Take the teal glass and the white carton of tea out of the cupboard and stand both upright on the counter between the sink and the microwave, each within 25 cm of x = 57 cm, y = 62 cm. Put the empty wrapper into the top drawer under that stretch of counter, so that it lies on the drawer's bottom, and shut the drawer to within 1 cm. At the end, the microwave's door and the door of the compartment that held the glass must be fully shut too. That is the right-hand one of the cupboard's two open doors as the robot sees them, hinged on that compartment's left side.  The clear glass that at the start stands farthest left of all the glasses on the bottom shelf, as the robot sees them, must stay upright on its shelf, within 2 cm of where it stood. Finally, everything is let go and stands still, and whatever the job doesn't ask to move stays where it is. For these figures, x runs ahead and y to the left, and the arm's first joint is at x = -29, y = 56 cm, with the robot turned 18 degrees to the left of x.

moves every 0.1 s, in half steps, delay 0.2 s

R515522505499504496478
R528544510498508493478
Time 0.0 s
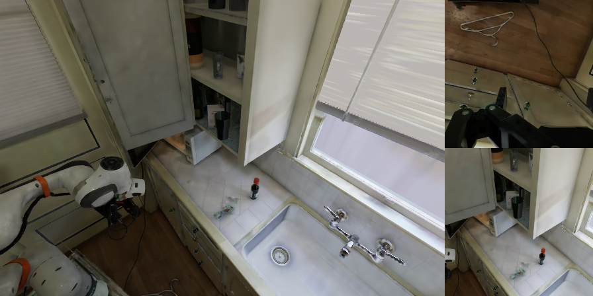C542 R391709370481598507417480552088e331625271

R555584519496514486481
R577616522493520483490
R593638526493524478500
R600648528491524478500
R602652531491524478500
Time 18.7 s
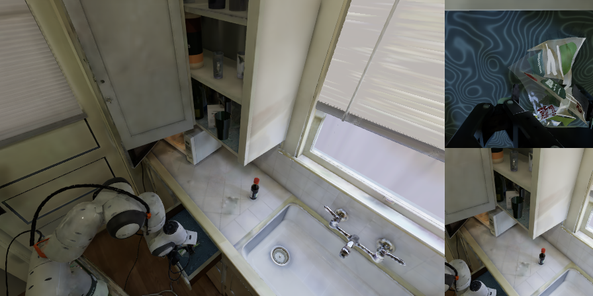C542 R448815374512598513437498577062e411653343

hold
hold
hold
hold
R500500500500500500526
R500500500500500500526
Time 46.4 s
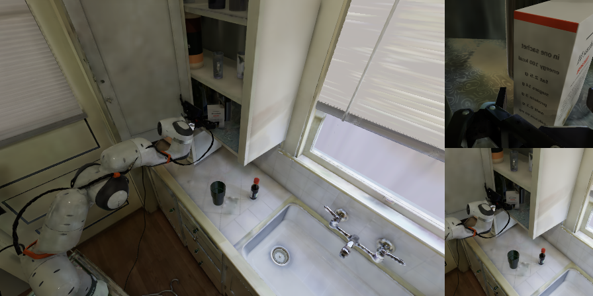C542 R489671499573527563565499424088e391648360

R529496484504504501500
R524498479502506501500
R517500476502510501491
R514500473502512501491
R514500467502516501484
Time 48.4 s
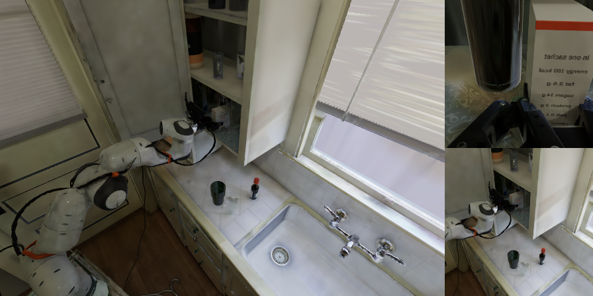C542 R496670492581526553555500416038e390647360

R500502487
R498502493
hold
hold
hold
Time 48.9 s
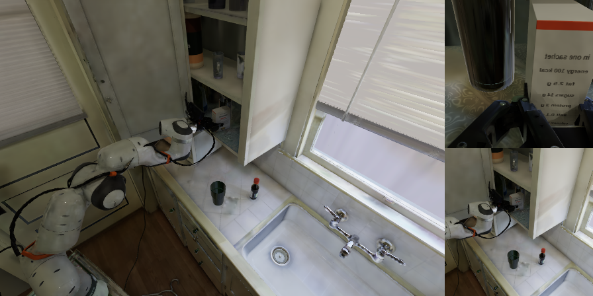C542 R497670489582526550552500415038e389645359

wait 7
R491484497
R484466492
R455462472
R433460449502496501490
R412466430
R399474412500494500490
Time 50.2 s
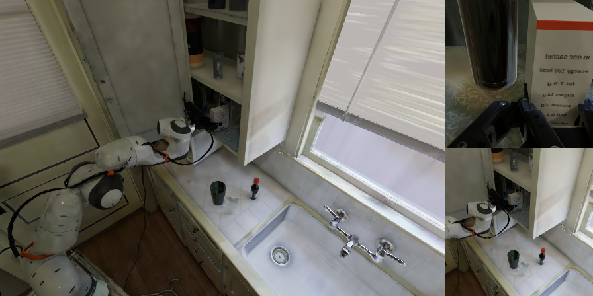C542 R493669489582526551553500415037e387642357

R392482403499494502490
R387488398499494504490
R385496397499494504490
R385502397
R407544407
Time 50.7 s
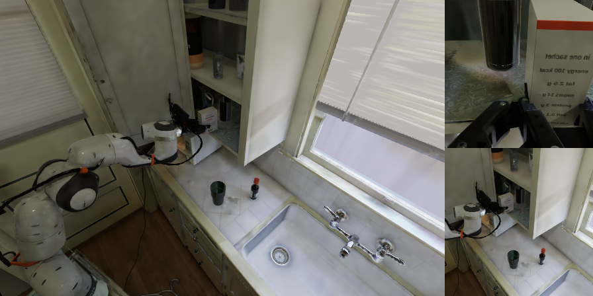C542 R476666478580525554556500417037e376628346

R429582418500504500490
R462624438500508500490
R485646457500512500490
R501654473501512498490
R509656486501512496490
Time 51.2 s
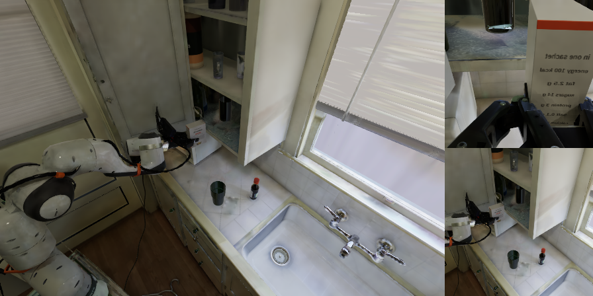C542 R463680463580527553556500417037e368621336

R514658496503510497490
R514658503503510497490
R515660505503510499490
R517660506503510499490
R519660507503510497490
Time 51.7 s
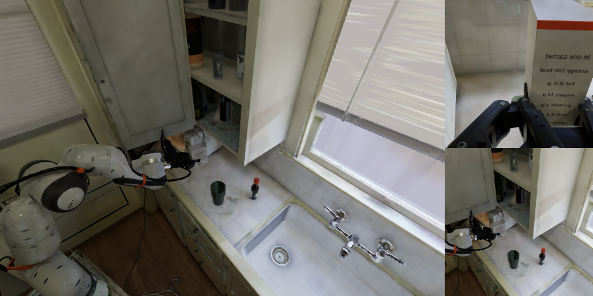C542 R464713457584527546548500412037e371625344

R519660507501510496490
R517646512501508496490
R517630519
R516600527
R516578529
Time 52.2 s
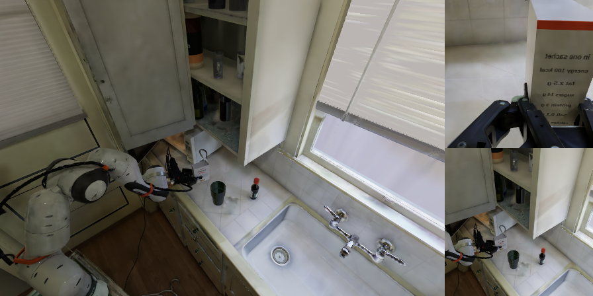C542 R465744453587527540542499409037e376636358

R516560529
R513550530
R510532527
R508518526
R508506526
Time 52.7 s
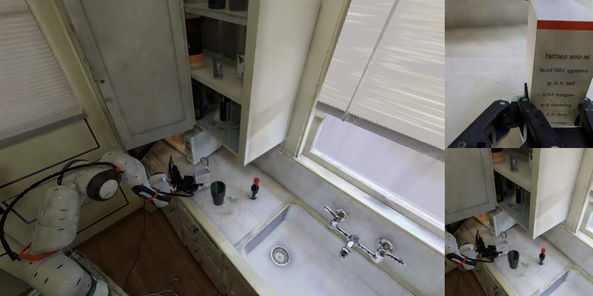C542 R466758453588527540541499409037e379645365

R507502523
R507502522
R507504517
R507504511
R505504504
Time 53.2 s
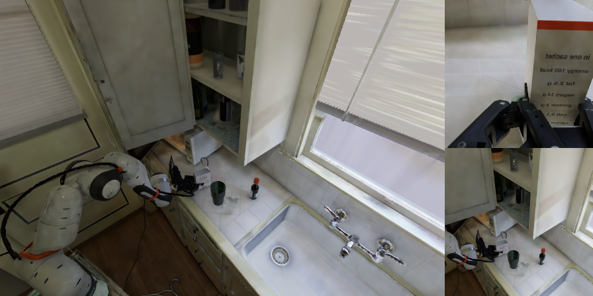C542 R466759455588526540542500409037e380647367

R504504499
R503504497
R501504496
R501504496
R499504496
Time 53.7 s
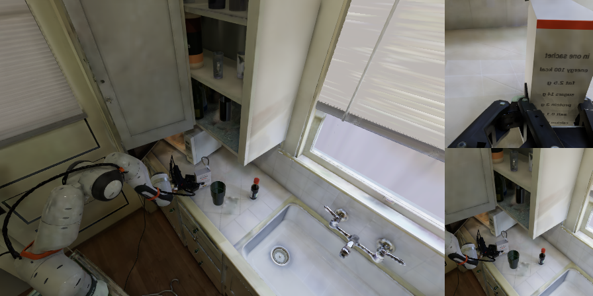C542 R467759457588525541542500409037e380648367

R499504496
R499504496
R499504496
R499502496
R499502496
R499502496499502502533
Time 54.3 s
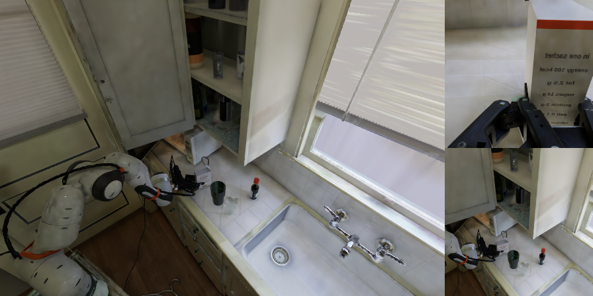C542 R467759457588525541542500409037e381648367

R499502496499502502533
R499502496499502502533
R499502497499502502525
R496498501501500503517
R495496502502500501509
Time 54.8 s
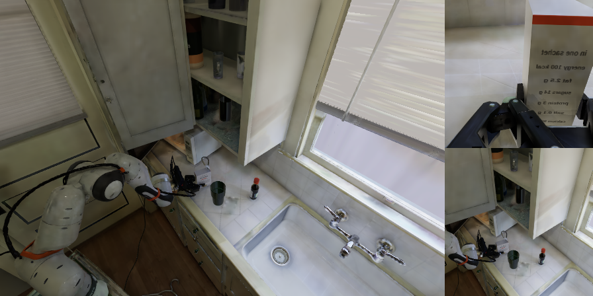C542 R468760456588526540542499409057e381648367

R495496502
R497494501
R498494499
R500494500
R500494500
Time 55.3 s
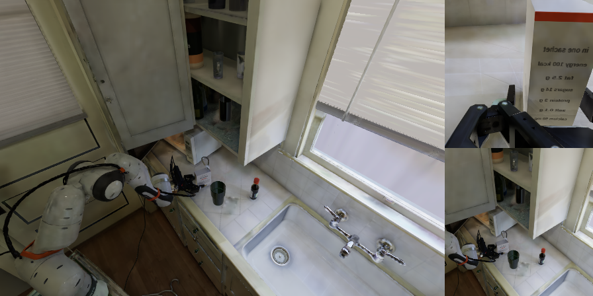C542 R467760456588526540542500409071e381648367

R500494500
R500494500
R472494488
R447492475
R413490459
R391484448
R372464435
R365446426
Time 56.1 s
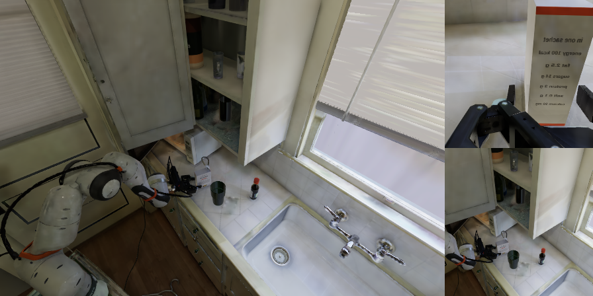C542 R461760454587527540542500409071e378645366

R362414416
R360388409
R360370403
R359362400
R360358403498498495500
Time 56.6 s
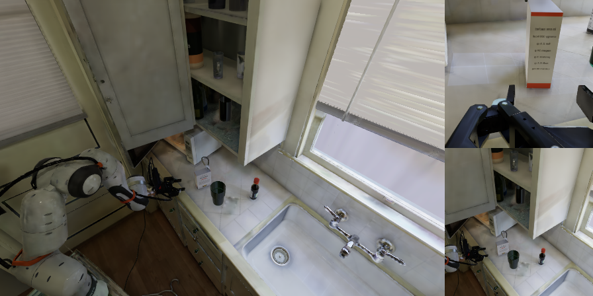C542 R436752444587528540541501409071e367633356

R359358407498496495500
R359356419498498493460
R358354432498500493460
R359352454499504491460
R360354471499506491460
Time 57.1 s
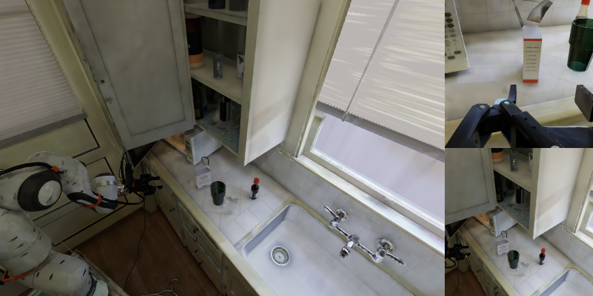C542 R409729431587529540541502409063e353618331

R362356495498510493460
R365360513498512495460
R369364537498514495469
R373368556497514497478
R385378581497518497487
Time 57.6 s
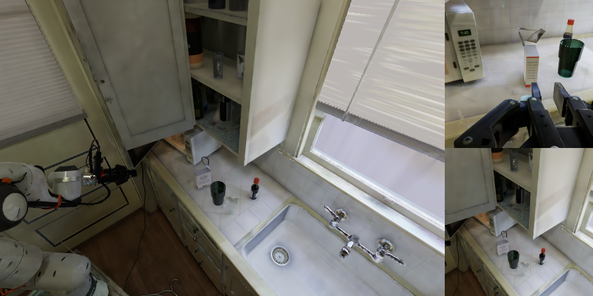C542 R382704428590527535536501407017e345614312

R396390599496520499500
R415408625494522500500
R427422644494522500500
R472442649493522502500
R510456649493522502500
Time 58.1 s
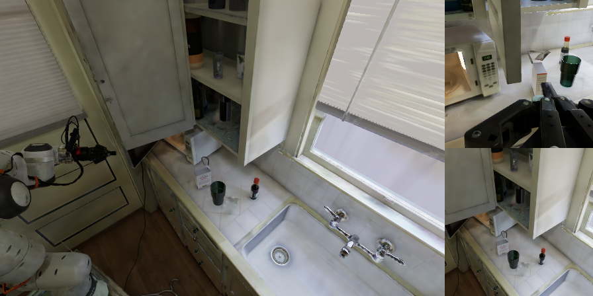C542 R361678440592525529529503404000e343615319

R560476626494516500500
R599488606495512496500
R614494567498508495500
R613496539
R590494503
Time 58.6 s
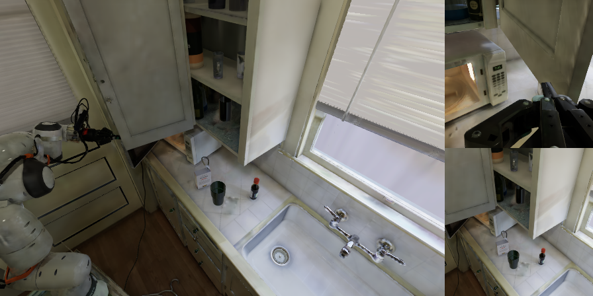C542 R366671460594527520520501402000e343620338

R571492478
R574490445498494495500
R589488421498492495500
R619488399499490496500
R644490384499488496500
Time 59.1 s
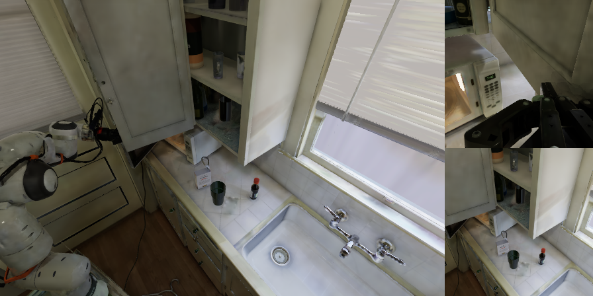C542 R382672459594528518518501402000e346619335

R661490384498486493500
R668492387498484493500
R671494402498482493500
R672496413498482495500
R675498434498484495500
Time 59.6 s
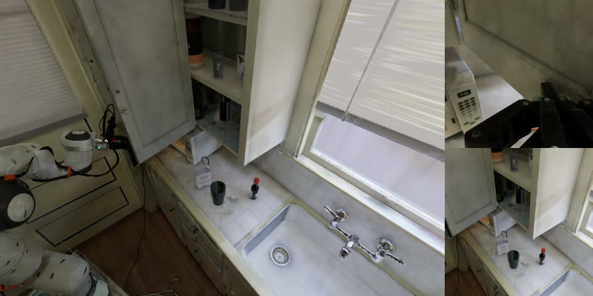C542 R407671443593528524524502403000e348614315

R676498451495484496500
R677498477495484496500
R679500496495484496500
R678498523497484497500
R682500548498486495500
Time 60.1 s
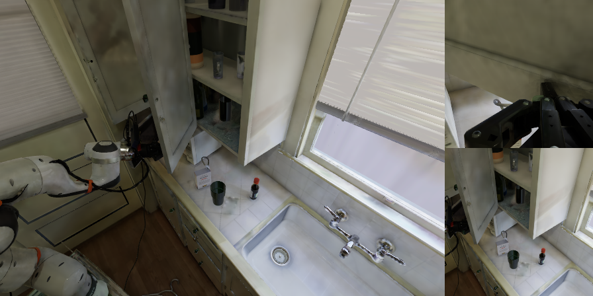C542 R440671432590527533534502406000e351614305

R685502577499486496500
R686506598499486496500
R672510610499484496500
R659512616498484495500
R626514607498486495500
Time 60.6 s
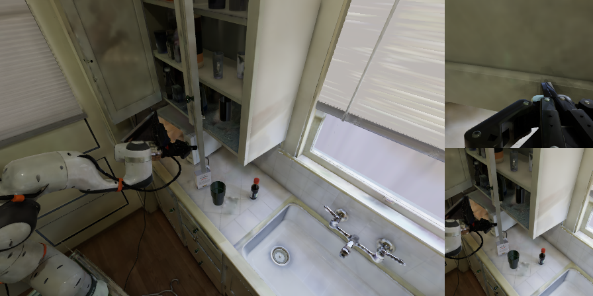C542 R469669436587527541542502409000e360615317

R599512593498488495500
R571510575499490496500
R554508559499494496500
R544506545
R540506537
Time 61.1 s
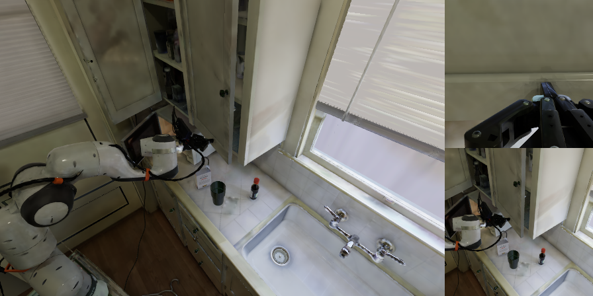C542 R487670450585527546548501412000e371621334

R533508526
R528510518
R523512514
R519512511
R518512510
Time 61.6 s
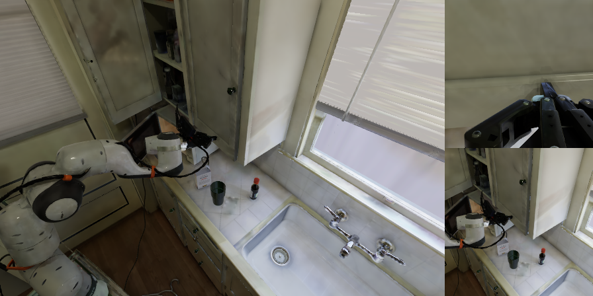C542 R490670454584526547549501413000e374623338

R518512510
R516512508
R513510506
R507504504
R503500503
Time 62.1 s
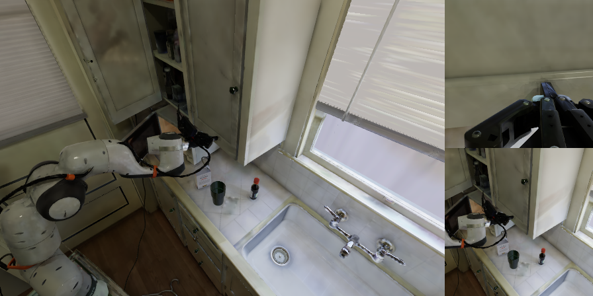C542 R492671455584526547549500413000e375624339

R503500503
R503500503
R503500503
R503500503
R503500503
R503500503
R503500503
R503500503
R503500503
R475504493
R447506482
R400514472
R356518459500498500500
R316520458501498498500
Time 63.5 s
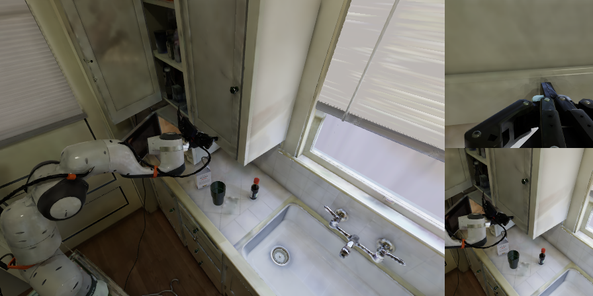C542 R490672455584527548549500413000e374624339

R295524457501496496500
R285530460501494496500
R284536464499494496500
R288538465500494494500
R292538466500494494500
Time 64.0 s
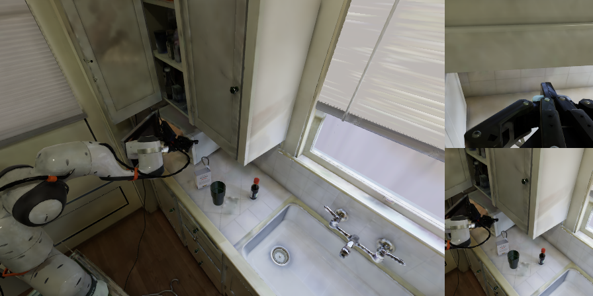C542 R461679456581528551553501415000e365618330

R294540465502494494500
R298540466501494496500
R302540466501494496500
R306538467502494494500
R311540471502496494500
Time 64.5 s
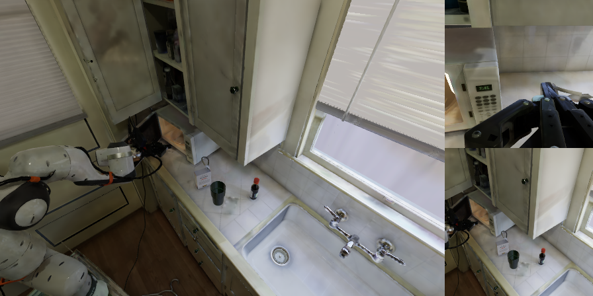C542 R424688459578528556559501419000e356615323

R316544477502496494500
R319550484502496494500
R325556492503496492500
R334568504503496492500
R339578512502498494500
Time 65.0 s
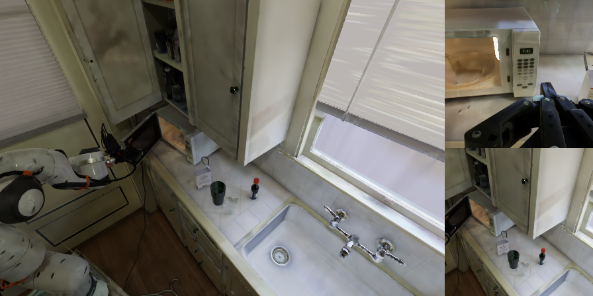C542 R388698460574529561563501422000e350615323

R345586525502498494500
R347588538502500494500
R350592548504500495500
R351594552504500495500
R355592560504500495500
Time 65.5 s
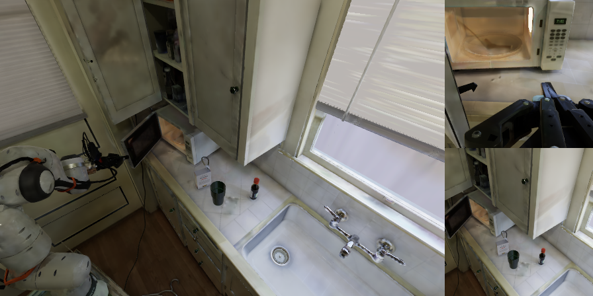C542 R357714465572529563566500425000e345620338

R357588565504502495500
R363578578504504495500
R367570585504504493500
R402556606504504493500
R433544621503504492500
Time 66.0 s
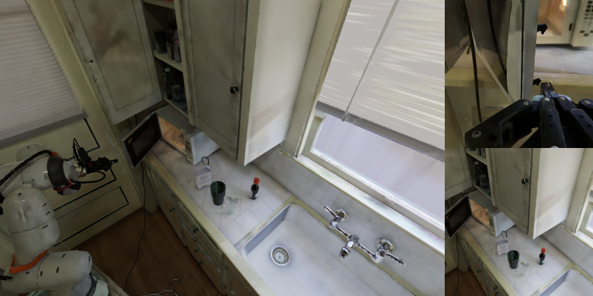C542 R330732477570529565568501426000e337634360

R488520627503504492500
R530498629503502491500
R557484611503498491500
R570480592501494492500
R573476553501492492500
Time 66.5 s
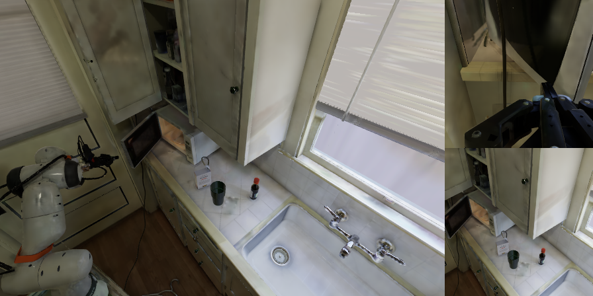C542 R325743497572529563565502424000e332652374

R571476522501490492500
R569474496501488492500
R574474477501486492500
R599470458502488494500
R626466446504490495500
